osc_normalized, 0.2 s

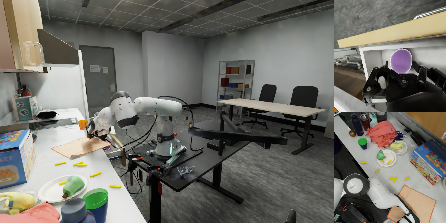R 245 -513 14, -19 -35 -92, 28 88 -39, 84. Camera 811 850 612, -68 -70 -21, -71 70 0

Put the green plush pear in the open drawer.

[0.021, 0.211, 0.197, -0.032, -0.032, -0.047, -0.89]
